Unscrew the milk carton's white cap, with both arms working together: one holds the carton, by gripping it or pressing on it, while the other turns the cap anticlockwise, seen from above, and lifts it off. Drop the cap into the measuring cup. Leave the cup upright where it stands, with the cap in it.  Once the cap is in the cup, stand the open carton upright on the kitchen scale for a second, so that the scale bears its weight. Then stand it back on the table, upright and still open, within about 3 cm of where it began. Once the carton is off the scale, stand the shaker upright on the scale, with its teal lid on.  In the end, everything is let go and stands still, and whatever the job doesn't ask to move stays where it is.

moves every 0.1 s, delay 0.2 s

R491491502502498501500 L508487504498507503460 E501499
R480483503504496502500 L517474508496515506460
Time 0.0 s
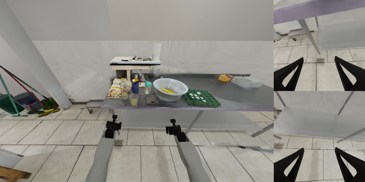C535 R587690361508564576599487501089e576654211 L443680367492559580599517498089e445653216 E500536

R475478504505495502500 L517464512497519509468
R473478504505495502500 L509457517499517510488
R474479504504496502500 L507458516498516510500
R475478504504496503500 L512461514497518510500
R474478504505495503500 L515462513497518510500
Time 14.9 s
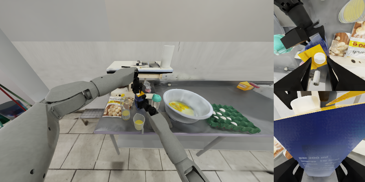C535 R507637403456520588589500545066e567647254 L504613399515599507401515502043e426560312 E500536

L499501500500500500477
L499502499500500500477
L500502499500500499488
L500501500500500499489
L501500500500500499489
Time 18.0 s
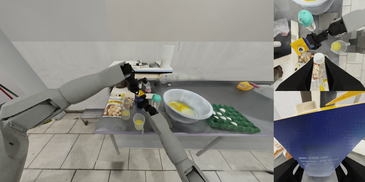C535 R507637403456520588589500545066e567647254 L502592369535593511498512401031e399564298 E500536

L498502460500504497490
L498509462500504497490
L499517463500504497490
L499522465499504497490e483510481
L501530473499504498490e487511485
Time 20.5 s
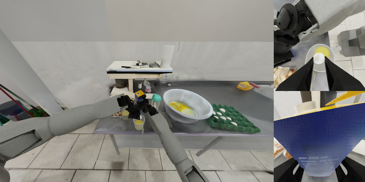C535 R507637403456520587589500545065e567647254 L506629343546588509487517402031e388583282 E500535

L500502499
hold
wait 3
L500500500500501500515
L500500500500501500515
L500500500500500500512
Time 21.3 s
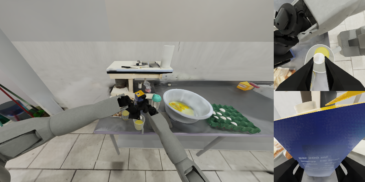C535 R507637403456519587589500545065e567647254 L506629343546588508486516402033e388584282 E500535

hold
hold
hold
hold
hold
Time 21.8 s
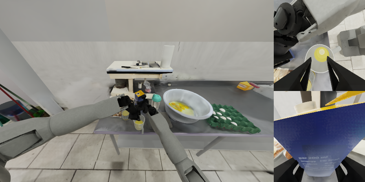C535 R507637403456519587589500545065e567647254 L506630343546588508486516402044e388584282 E500535

hold
L493488494
L486476488500501500500
L480470486
R500481500 L473463485501504500500
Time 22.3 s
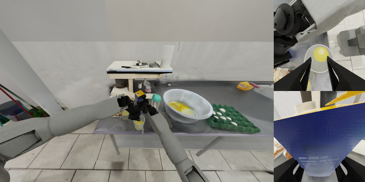C535 R507637403456519587589500545065e567647255 L505628339546588506484515402044e385582280 E500535

R500461500501500501490 L468462478501507500500
R499444499503499501490 L464465472501510500500
R500429501506499503490 L461467471501511500500
R510428496509500505490 L466472474501510500500
R519434489510500505490 L471476478501508500500
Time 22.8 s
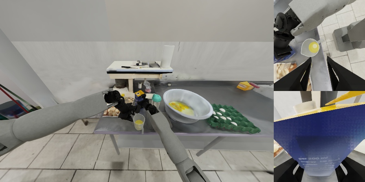C535 R508633400457528586589499545065e569647254 L490611328547588500471515406044e374572270 E500535

R524450483508499505490 L474479481501508500500
R525472477505499503490 L485488488500505500500
R526482474504499503490 L494494497
R525481472505499503490
R513475481506499504490
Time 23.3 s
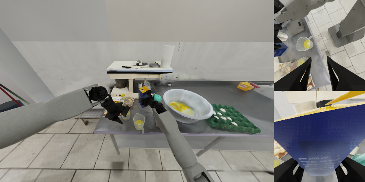C535 R520621392458524587590499544065e575649250 L480603320547588496461516410044e367566261 E500535

R512473480506499504490
R514473475506499504490
R518473468507499504490
R514477478506499503490
R514480479505499503490e518501483
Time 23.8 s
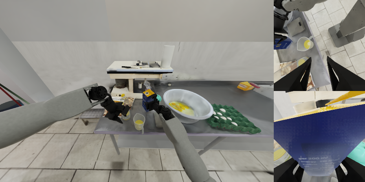C535 R528620380457523587590499545065e582652238 L481602320547588495461516410044e367566261 E500535

R515477475506499503490
R519474468507499503490
R515476479506500503490
R517478483506499503490
R521477481506499504490
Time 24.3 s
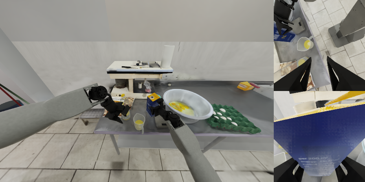C535 R537622368457524587590499544066e591653226 L481602320547588495460516410044e367566261 E500535

R528475476507499504490
R521477485506500503490
R521480492506499502490
R524479494506498503490
R534478493507498503490
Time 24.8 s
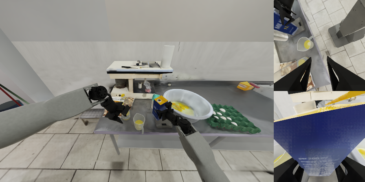C535 R548622361458525587590500544066e598652217 L481602320547588495460516410044e367566261 E500535

R527478497507500502490
R519490498506500502490
R510498498506498504490
R508501497505498504490
R509502500505500502490
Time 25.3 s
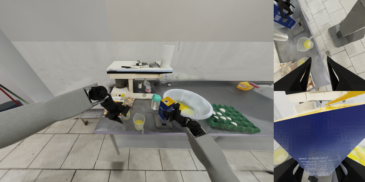C535 R559625358456522587589500545066e604650212 L481602320547588495461516410044e367566261 E500535

R505495502506500502490
R501493503506500502490
R500493502505500502490
R499492502505500503490
R499493502505499502490
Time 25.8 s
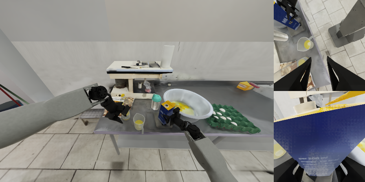C535 R561632358456522587589500545066e605650208 L481602320547588495461516410044e367566261 E500535

R500495502503499502490
R500498501
R499500501501500501490
R499501501
hold
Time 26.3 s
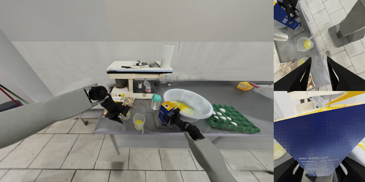C535 R561632358455520587589499546066e605650207 L481602320547588495461516410044e367566261 E500535

hold
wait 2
R500500501500500501522
R500500501500500501522
R500500502500500501520
hold
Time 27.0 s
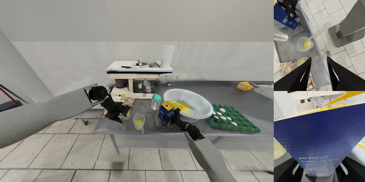C535 R561632358455519587589499546083e605650207 L481602320547588495461516410044e367566261 E500535

R502501501
hold
hold
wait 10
R500499500500500500460
R500500500500500500460
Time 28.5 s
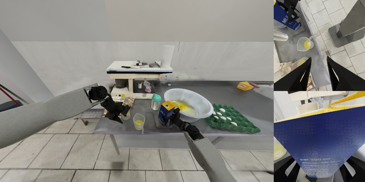C535 R561632358455519587589500546086e605650207 L481602320547588495461516410044e367566261 E500535

R498500499500500500460
R498500499500500500460
R498499499500500500460
R498499500500500500460
hold
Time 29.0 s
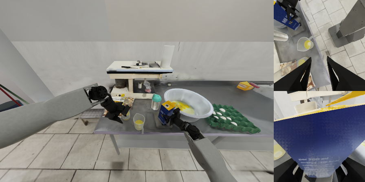C535 R561632359455519587589500546066e605650208 L481602320547588495461516410044e367566261 E500535

hold
R500481500
R500462500501500501490
R495447501503499501490
R491433504508499502490
R478437511511498503490
R467449515511498503490
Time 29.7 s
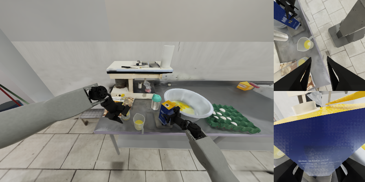C535 R561627358457528586590501544066e604650211 L481602320547588495461516410044e367566261 E500535

R462466515508499503490
R461476516506498503490
R464477519506499503490
R469475523507500502490
R482471516508500502490
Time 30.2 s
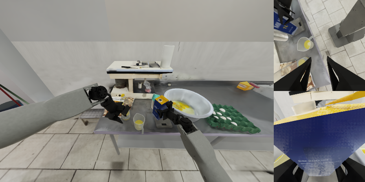C535 R544622364455525586589502546066e597652221 L481602320547588495461516410044e367566261 E500535

R479472517508499503490
R475474521508500502490
R467476526508499503490
R475470517508498504490
R478469518508499504490
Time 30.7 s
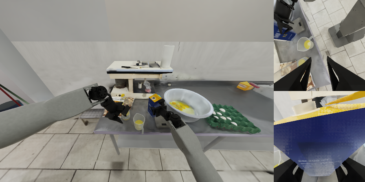C535 R534625373458526587590500544066e590652230 L481602320547588495461516410044e367566261 E500535

R477471524508500502490
R470474529508500502490e482495532
R476470519508498504490
R478467520509498505490
R480469527509500503490
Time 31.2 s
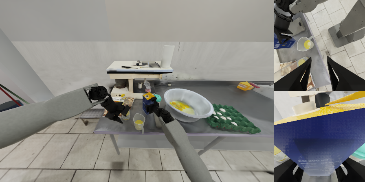C535 R522626381456526586589500545066e582652239 L481602320547588495461516410044e367566261 E500535

R474473533508500503490
R478469521508499504490
R479467522508499504490
R479471528508499503490
R476476536507499503490
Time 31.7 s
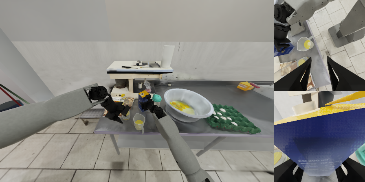C535 R514627390457525587589500545066e575649248 L481602320547588495461516410044e367566261 E500535

R479482530508499504490
R484486522509499504490
R489487514508499503490
R494490508506499503490
R495485506507499503490
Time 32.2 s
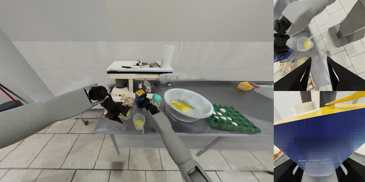C535 R508636401457525587590500544066e570647255 L481602320547588495461516410044e367566261 E500535

R496486505507499503490
R496489503506499502490
R496491502505499502490
R496493502504499502490
R496495502503499501490
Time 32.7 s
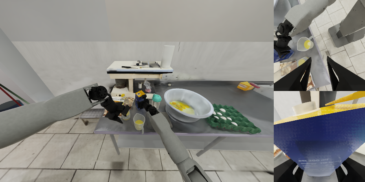C535 R508636402457521588590500544066e570647255 L481602320547588495461516410044e367566261 E500535

R496498501
R496499501501499500490
R497501501
R497501501
R497500501
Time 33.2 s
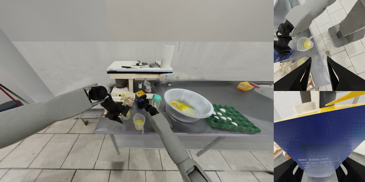C535 R508636403456519588589500545066e570647255 L481602320547588495461516410044e367566261 E500535

R497500501
R497500501
R498500500
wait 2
R499500500500500500525
R499501500500500500525
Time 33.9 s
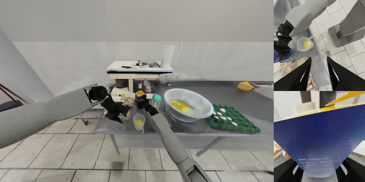C535 R508636403456519588589500545066e570647255 L481602320547588495461516410044e367566261 E500535

R499500499500500500523
R499498499500500500505
hold
hold
hold
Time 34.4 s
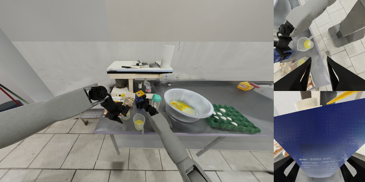C535 R507637403456519588589500545089e570647254 L481602320547588495461516410044e367566261 E500535

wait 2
R507496488
R513493475
R517489468
R521497466
R524490465499503500500
R527480464499505500500
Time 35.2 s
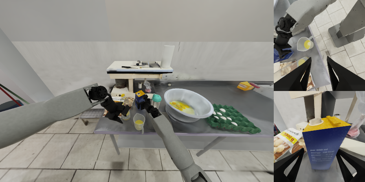C535 R511631393455518588589499545089e573650247 L481602320547588495461516410044e367566261 E500535

R528487473499511500500
R528500482499516500500
R527513489498519500500
R522515489498519501500
R522513491498519501500
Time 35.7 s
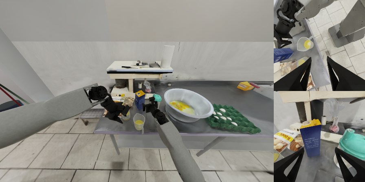C535 R527627382477519595597499524089e573653234 L481602320547588495461516410044e367566261 E500535

R523511492499518501500
R515507496499511501500
R512507496499509501500
R515506496499511500500
R518507496499513500500e495500496
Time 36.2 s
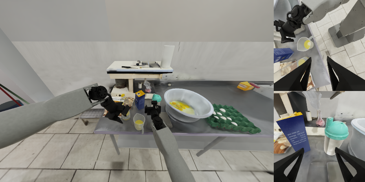C535 R535631379501521598600500499089e562655226 L481602320547588495461516410044e367566261 E500535

R506506497500506501500e503500499
R505505498500504500500
R511505499500506500500
R511504498499507500500
R506506498499505501500e505500501
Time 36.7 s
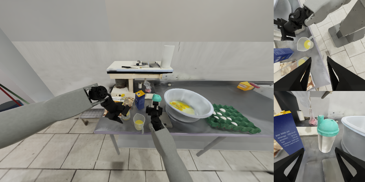C535 R542632377516521596599500484089e561655225 L481602320547588495461516410044e367566261 E500535

R506505498499505500500e509500502
R508505499500504499500
R510503500500505499500
R505501500
hold
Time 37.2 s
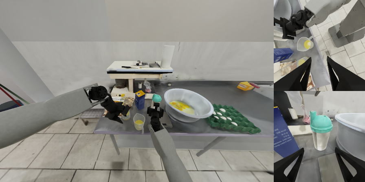C535 R545635376524522594597499475089e561655225 L481602320547588495461516410044e367566261 E500535

Re504500501
Re505500502
hold
hold
R502504513
